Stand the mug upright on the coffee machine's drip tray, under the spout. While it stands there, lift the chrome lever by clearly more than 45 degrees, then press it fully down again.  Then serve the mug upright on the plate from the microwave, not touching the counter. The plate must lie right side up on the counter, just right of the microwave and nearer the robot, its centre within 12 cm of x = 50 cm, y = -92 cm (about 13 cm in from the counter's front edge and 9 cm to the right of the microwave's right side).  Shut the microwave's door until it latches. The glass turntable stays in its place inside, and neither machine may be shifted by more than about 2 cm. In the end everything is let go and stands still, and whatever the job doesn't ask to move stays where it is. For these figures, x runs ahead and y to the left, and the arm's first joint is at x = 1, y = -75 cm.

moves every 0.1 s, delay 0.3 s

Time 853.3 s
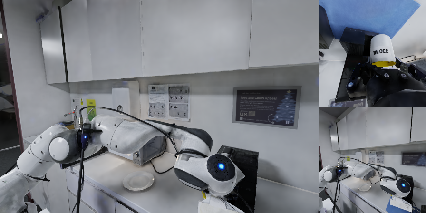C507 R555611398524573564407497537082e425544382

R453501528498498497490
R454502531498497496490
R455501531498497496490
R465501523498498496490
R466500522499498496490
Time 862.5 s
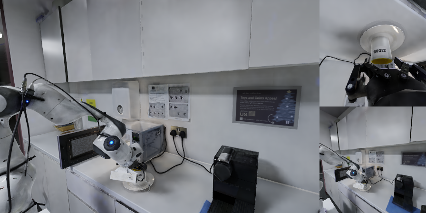C507 R463614456519574565404501527088e356505387

R467470517492494513460
R467483528490494515460
R469491534488493516460
R471493536487493516460
R474494535487493516460
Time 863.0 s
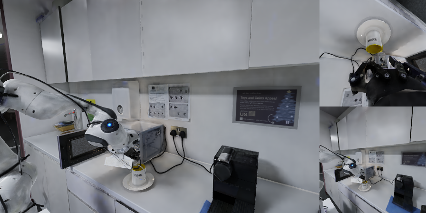C507 R454598455510577564403495522054e343505381

R476494536487493517469
R477494537486493517478
R478494537486493517487
R477494537486494516500
R477493537486494516500
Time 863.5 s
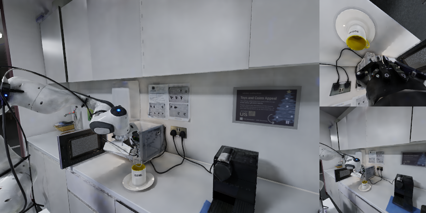C507 R441593469490584554403480514009e345505384

R477493536487494515500
R475492534487494513500
R474491533487495512500
R474491530487496510500
R471490528488497508500
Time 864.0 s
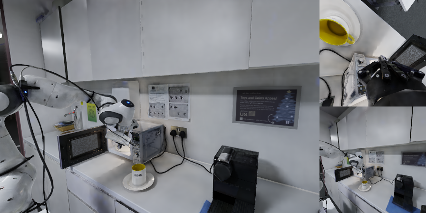C507 R430590482471586541407464509000e353505389

R469489526488497507500
R469489523489498505500
R467488520489498503500
R466488518490499501500
R466488516490500500500
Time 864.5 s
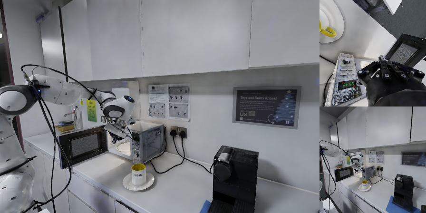C507 R417586494460586530411456508000e358505394

R463487513491501498500
R461486510492502496500
R460484507492502495500
R459483504493503492500
R458484502494504490500
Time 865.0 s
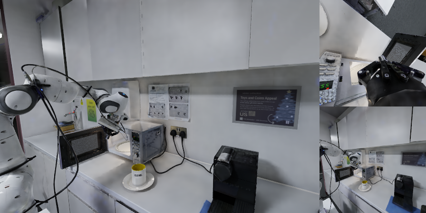C507 R403582503458588523411455509000e356505395

R458485501495505489500
R470491498496505490500
R471493497496506489500
R471494496497507487500
R466493498497507486500
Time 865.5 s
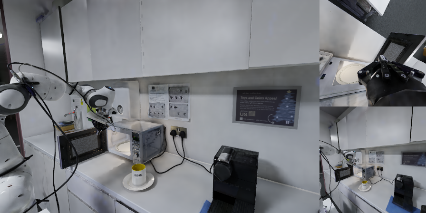C507 R385575507465592519408463512000e348505391

R472495497498506487500
R470493497498506487500
R470492497498507486500
R466491499498507485500
R473493499498507487500
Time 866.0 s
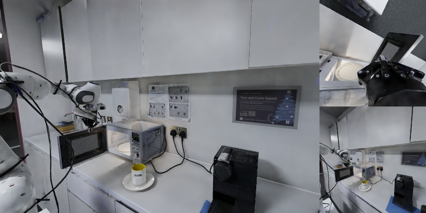C507 R371570508477596518405474516000e339506385

R471493501498506488500
R471492504499506488500
R467491507499506488500
R475492507499506490500
R474492513499505492500
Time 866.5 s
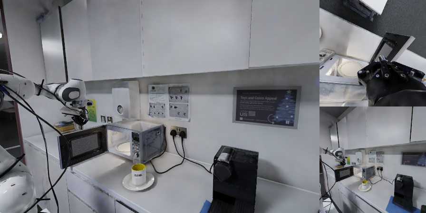C507 R357567508491598518403487521000e332508380

R473493519499504494500
R469494525499504495500
R477496524499503496500
R477498528499503498500
R477499532499503499500
